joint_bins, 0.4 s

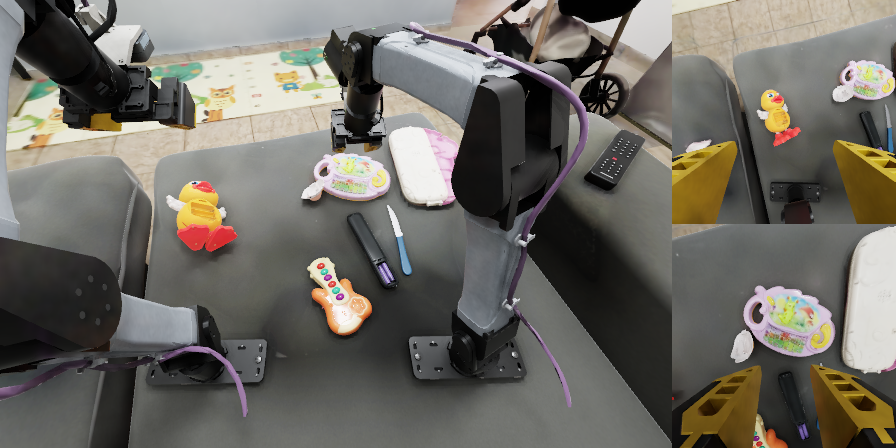R joints 28 114 105 -65 7 22, 404 -40 153, 31 3 -95, 8 -100 -1, 46. L joints 14 77 98 -84 6 10, 274 280 307, 47 1 -88, 3 -100 1, 93. Camera -102 14 570, 58 -2 -81, -2 -100 1

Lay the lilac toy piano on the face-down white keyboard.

139 176 183 115 128 137 95 128 128 128 128 128 128 255
